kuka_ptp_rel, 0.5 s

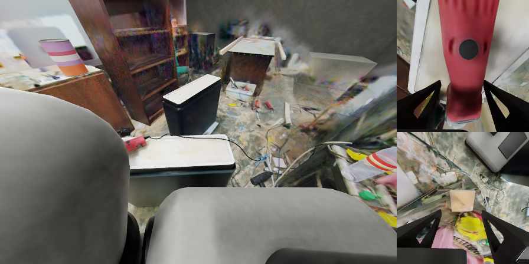R joints -113 137 -112 -91 -89 -74 -9, -34 -516 783, 0 1 -100, 79 62 0, 85. L joints -60 76 -76 -80 16 20 -54, 404 494 717, 0 1 -100, -86 -51 0, 87. Torso joints 478. Base. Camera 63 61 1202, 70 -1 -71, 0 -100 1

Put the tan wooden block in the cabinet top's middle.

R: GRIP(84.7)
L: PTP_REL {A1 -4.26, A2 2.12, A3 -0.79, A4 -3.15, A5 -0.07, A6 0.91, A7 -4.45}
L: GRIP(87.5)
